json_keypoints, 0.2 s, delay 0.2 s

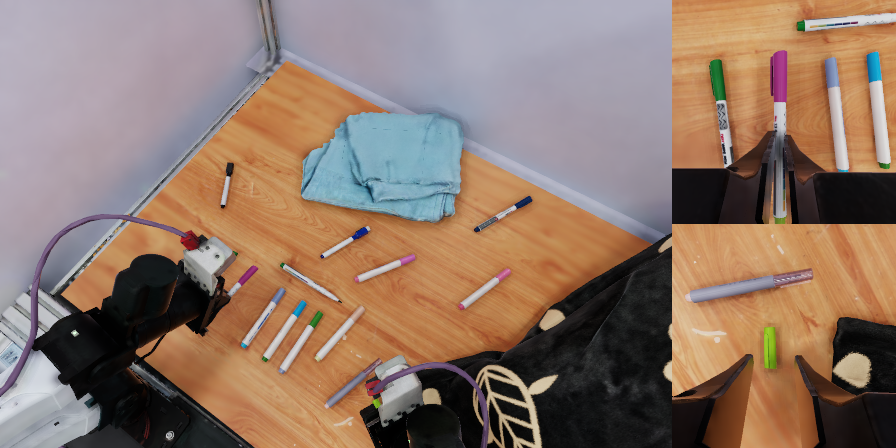R 208 -50 49, 36 60 -72, 87 -50 1, 32. L 214 276 60, 74 -11 -67, -12 -99 3, 9. Camera 148 2 772, 36 24 -90, 54 -84 -1
{"right": {"points": [165.3, -121.7, 135.2, 185.4, -36.5, 49.0, 230.8, -62.6, 49.7]}, "left": {"points": [125.7, 288.6, 140.2, 212.6, 261.2, 60.8, 216.1, 290.3, 59.9]}}

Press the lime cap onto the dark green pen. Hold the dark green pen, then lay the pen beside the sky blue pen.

{"right": {"points": [164.6, -120.2, 132.5, 182.5, -35.0, 45.9, 227.7, -60.6, 45.6]}, "left": {"points": [129.1, 289.4, 100.0, 221.3, 280.0, 23.2, 221.3, 300.0, 23.3]}}
